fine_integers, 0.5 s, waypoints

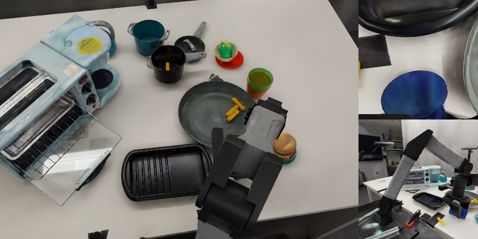R 300 -256 31, -3 10 -99, 99 -14 -5, 72. Camera 3 8 830, 51 -8 -86, -13 -99 1
29964,-25566,3052,-23070,-19897,-584,7164

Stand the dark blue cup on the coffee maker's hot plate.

29896,-25352,3467,-23209,-19844,-630,7366
